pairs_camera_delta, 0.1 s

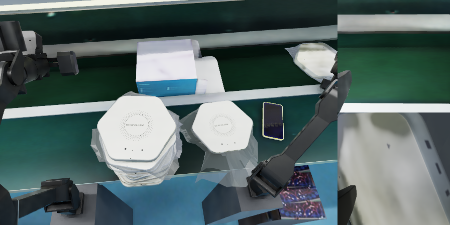R 714 -187 950, 29 -14 95, -33 92 23, 85. L -346 -148 638, -8 -34 94, 100 -8 5, 86. Camera 764, 0 -50 -86

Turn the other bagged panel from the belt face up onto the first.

R: position x=-1 y=-4 z=+2 rotation rx=+0.1 ry=+0.0 rz=+0.2 grip=+1 | L: position x=+0 y=+0 z=+0
